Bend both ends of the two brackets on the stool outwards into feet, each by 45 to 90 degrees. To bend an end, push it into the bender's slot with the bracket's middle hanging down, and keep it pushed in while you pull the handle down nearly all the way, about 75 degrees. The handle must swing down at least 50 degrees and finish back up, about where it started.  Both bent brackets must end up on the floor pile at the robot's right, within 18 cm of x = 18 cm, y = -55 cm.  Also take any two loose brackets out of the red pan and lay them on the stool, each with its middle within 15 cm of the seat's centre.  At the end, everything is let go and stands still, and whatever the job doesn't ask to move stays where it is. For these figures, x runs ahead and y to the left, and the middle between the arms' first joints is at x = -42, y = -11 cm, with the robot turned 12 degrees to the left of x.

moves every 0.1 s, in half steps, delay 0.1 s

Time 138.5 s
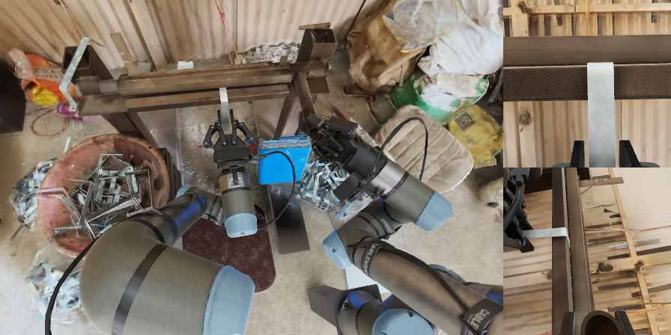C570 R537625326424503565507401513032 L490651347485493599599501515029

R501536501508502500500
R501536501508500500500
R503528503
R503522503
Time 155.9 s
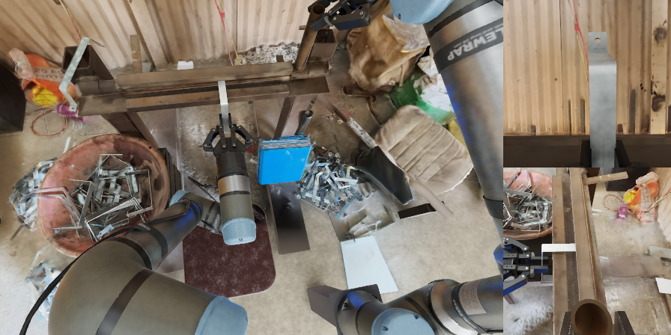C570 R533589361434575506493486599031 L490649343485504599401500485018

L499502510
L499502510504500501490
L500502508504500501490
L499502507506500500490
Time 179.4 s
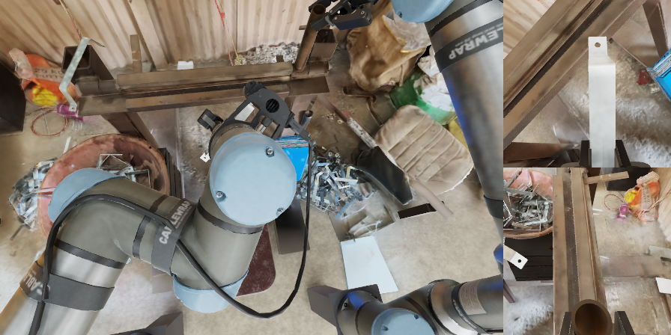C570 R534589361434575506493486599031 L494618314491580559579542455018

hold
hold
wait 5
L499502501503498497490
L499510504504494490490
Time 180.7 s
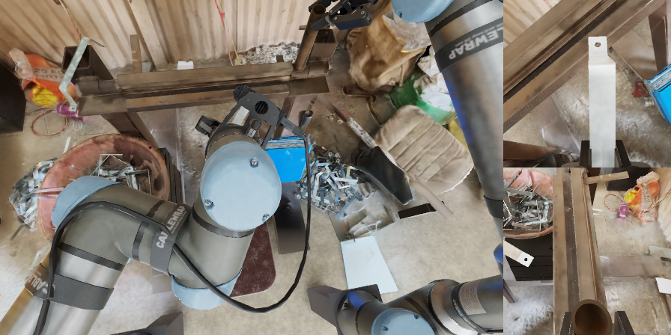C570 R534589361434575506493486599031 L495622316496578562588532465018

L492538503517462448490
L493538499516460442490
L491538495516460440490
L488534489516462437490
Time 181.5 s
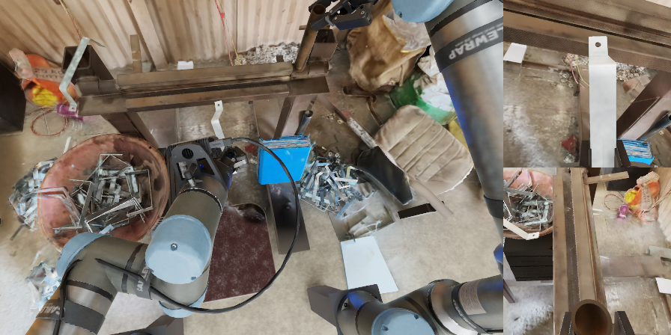C570 R534589361434575506493486599031 L492635313515560579592463511018

L491514471507480453490
L493510472508484461490
L496508478505488470490
L498504485503494481490
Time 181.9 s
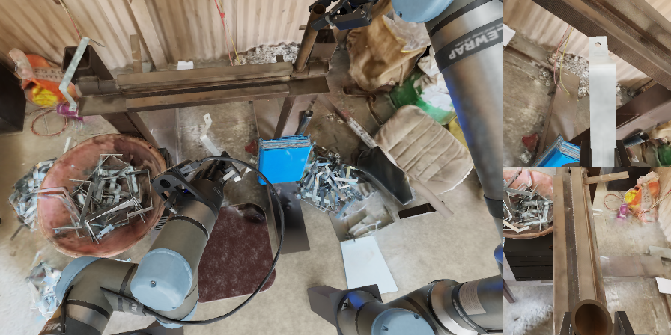C570 R534589361434575506493486599031 L490638308521551584576438519018

L497500495501498493490
hold
hold
hold
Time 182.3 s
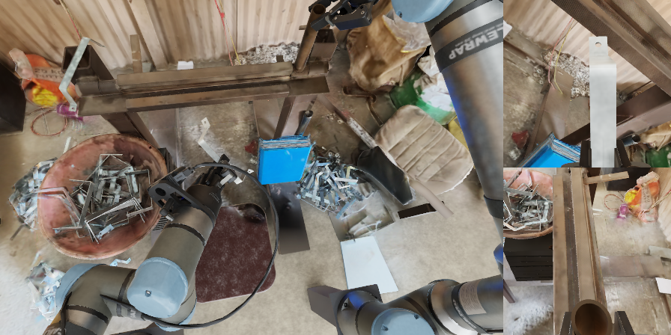C570 R534589361434575506493486599031 L490638307522549584572434520018

hold
R500494500499500499513
R500486500499500499513
R513464498499502499512
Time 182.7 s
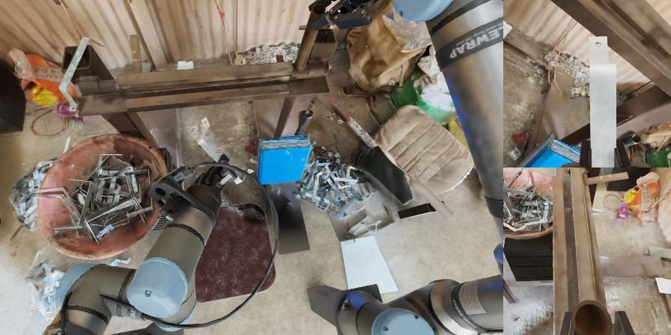C570 R534588361434575506493486599037 L490638307522549584572434520018

R525450496
R538430478
R543424461
R533420436
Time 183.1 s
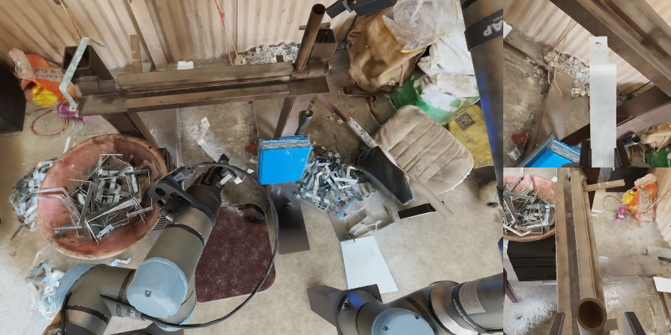C570 R538578359434575506494486599044 L490638307522549584572434519018

R522420424
R511432424
R510442431
R506468460
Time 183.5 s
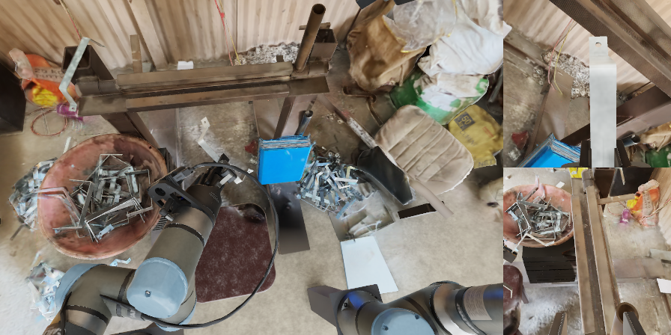C570 R542564346434575506494486599044 L490638307522549584572434519018

R503486481
hold
hold
hold
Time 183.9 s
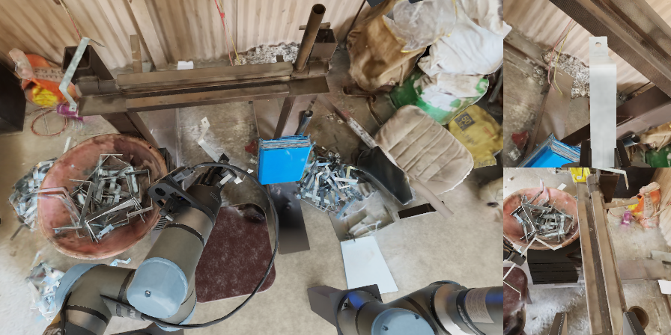C570 R543561343434575506494486599044 L490638307522549584572434519018

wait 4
R494506500
R483520498495502503500
R467540492488506505500
R451560483481512507500
R438580474475514507500
R430598462471516506500
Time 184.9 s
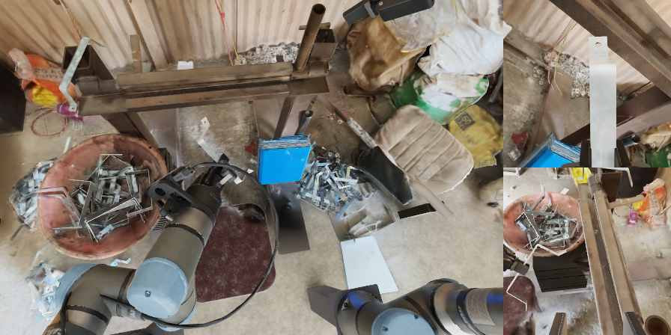C570 R536569341433574503499495600044 L490638307522549584572434519018

R428612449466516508500
R430624435463518505500
R433632422462518506500
R441636410462518504500
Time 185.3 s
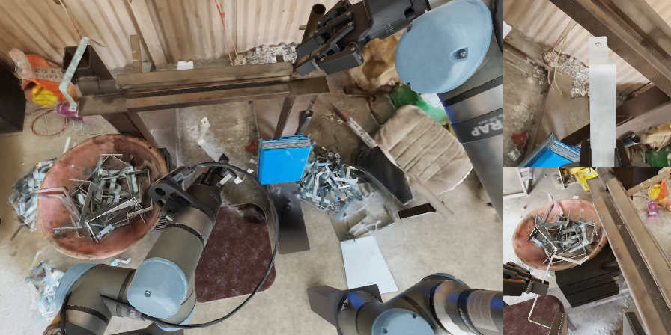C570 R523591332430571494510517598044 L490638307522549584572434519018

R453634402463518502500
R466626400465516501500
R476612404467514500500
R484592416473510500500
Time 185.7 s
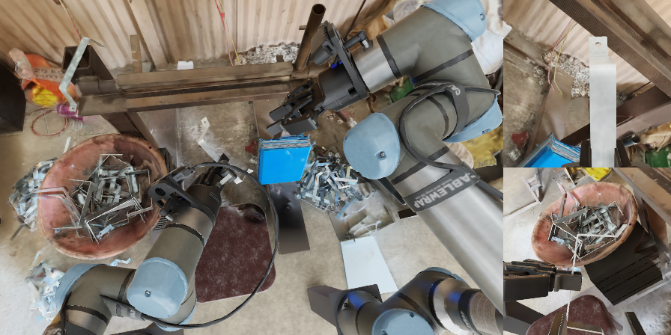C570 R515615314428568486520540590044 L490638307522549584572434519018

R492570434480508498500
R496542459487504499500
R499518480
R500502494
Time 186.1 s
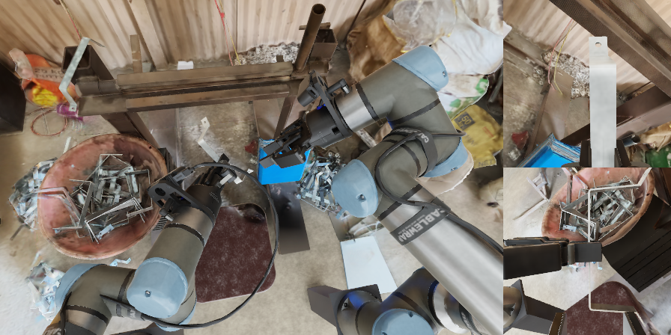C570 R513627304428566481524550583044 L490638307522549584572434519018

hold
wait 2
R491510498
R463534494
R431564487
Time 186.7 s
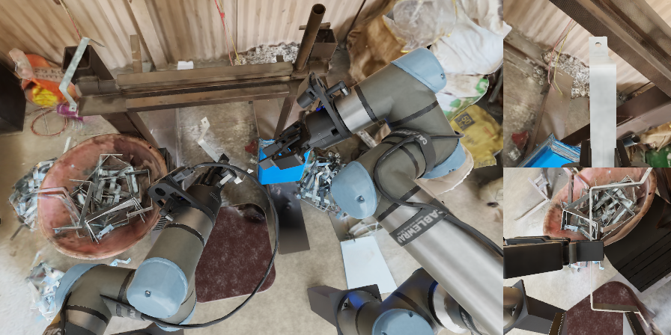C570 R512629303427566481524550583044 L490638307522549584572434519018

R412582478
R419578474
R442556478
R472528489
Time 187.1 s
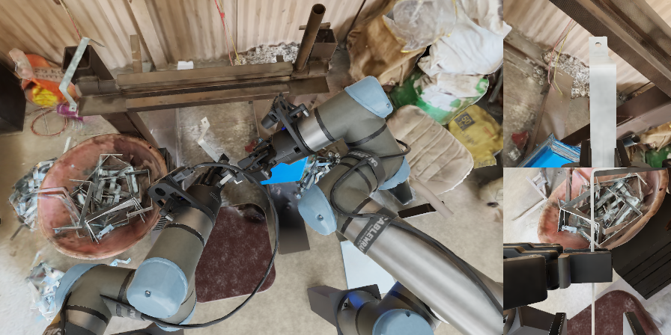C570 R498641299427566481524550583044 L490638307522549584572434519018

R493508496
hold
hold
hold
R500502500500500500460
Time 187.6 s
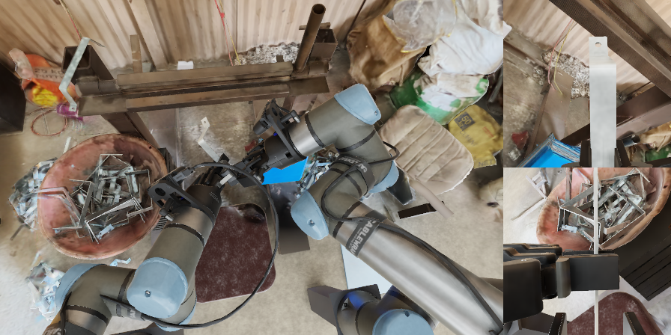C570 R495643298427566481524550583044 L490638307522549584572434519018

R500502500500500500460
R500500500500500500460
R500500500500500500472
R500500500500500500488
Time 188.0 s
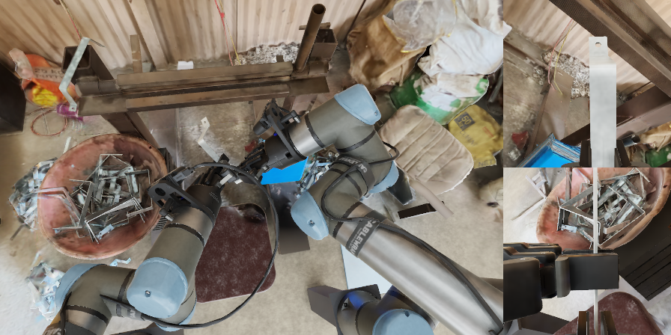C570 R495644298427566481524550583007 L490638307522549584572434519018

hold
hold
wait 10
L501500499500498500522
L501500499500500500522
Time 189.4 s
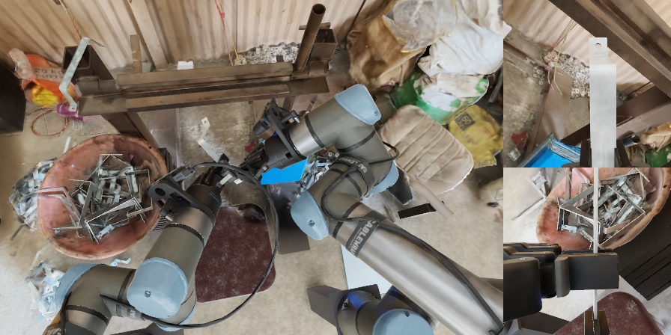C570 R495644298427566481524550583002 L490638307522549584572434520018

L500498497500500500522
L500498497500500500512
L500496494
L500496492
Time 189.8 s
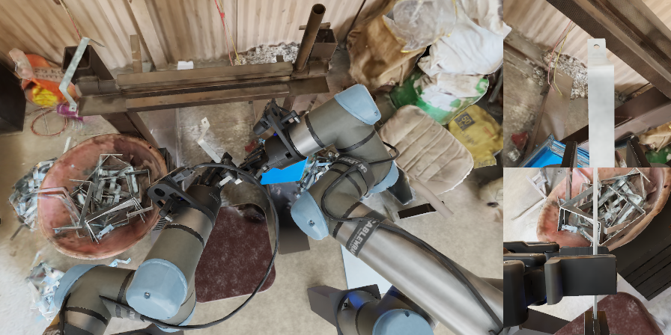C570 R495643298427566481524550583002 L490637307522549585572434520040

L498490487
L496486483
L494476473
L492470466
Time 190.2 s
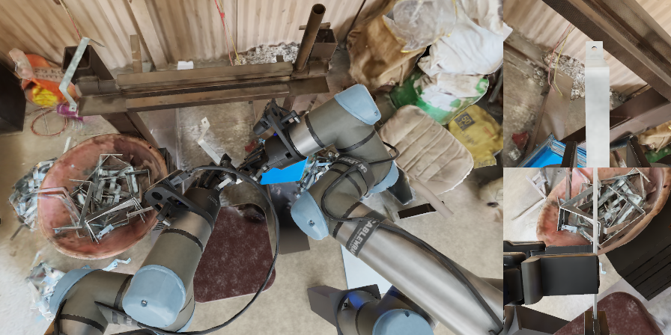C570 R495644298427566481524550583002 L489635304521549585572434520040

L483446456499496499479
L474430451499492499479
L465408461499490499481
L459408474500492500500
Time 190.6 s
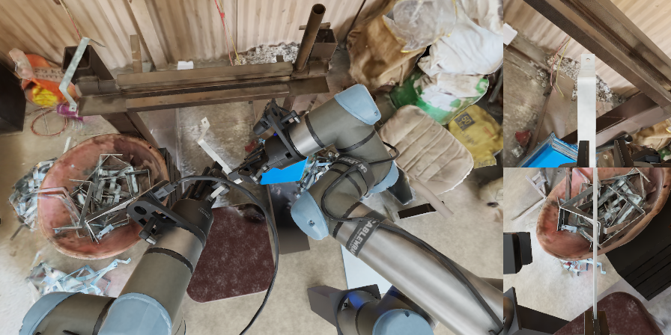C570 R495644298427566481524550583002 L486625297519549585571434522020

L453404490500492500500
L452406497500492500500
L452410503499492499500
L455416503499492499500
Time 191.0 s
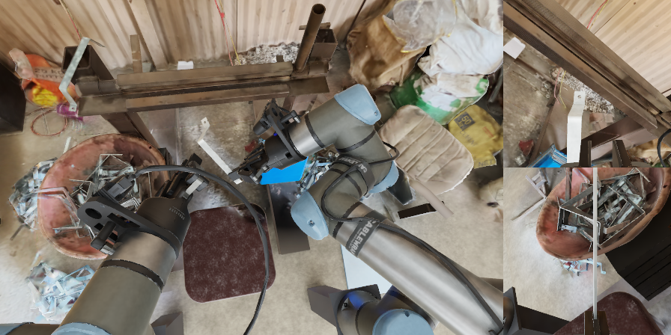C570 R495644298427566481524550583002 L478607295515549586570434526019

L463434502499494499500
L472446502500494500500
L486474501
L494488500
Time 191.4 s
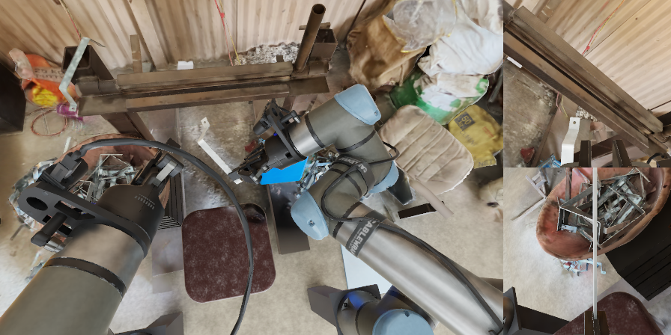C570 R495644298427566481524550583002 L471595295512550586569433529019

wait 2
R503506505503500500497
R515522519507500498497
R535548539515500495497
R556574558521500492497
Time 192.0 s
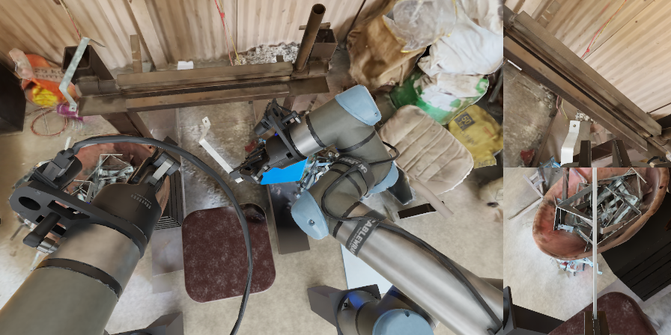C570 R497646300428567483524548585002 L471595295512550586569433529019

R576594571528498487497
R598612579530498484497
R618626584536496481497
R641636582537494477497
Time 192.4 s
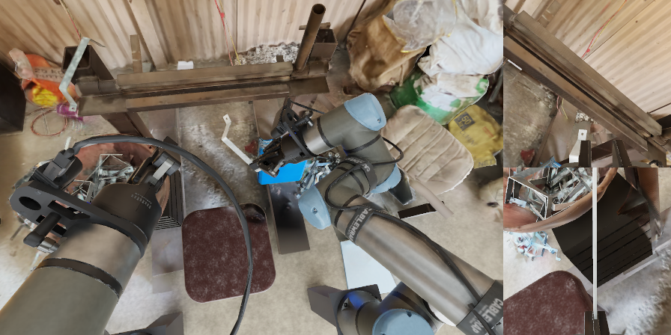C570 R512663313434575495526530592002 L471595295512550586568433529019

R659642574537490471497
R677644563535488467497
R688644547532486464497
R697638531529484461497
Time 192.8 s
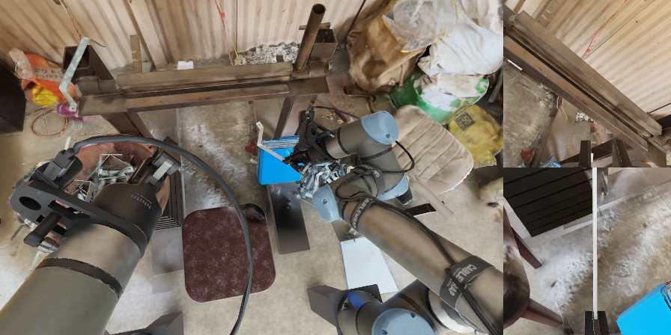C570 R541689326449585510523503597002 L471595295512550586568433529019

R702630511523482459497
R701620494517480459497
R695608476513480461497
R683596462509480463497
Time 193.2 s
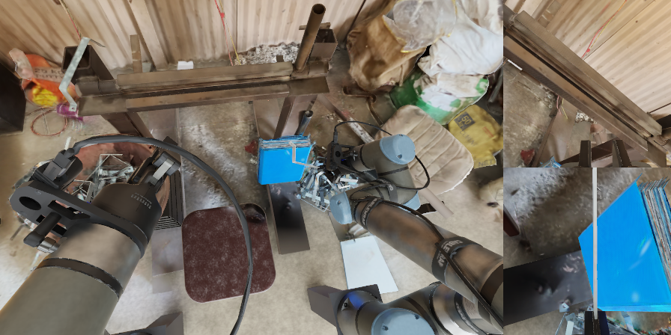C570 R578712328470594518509484598002 L471595295512550586568433529019

R666584452505480464497
R646570448500480467497
R624556447498482472497
R600542450497486479497
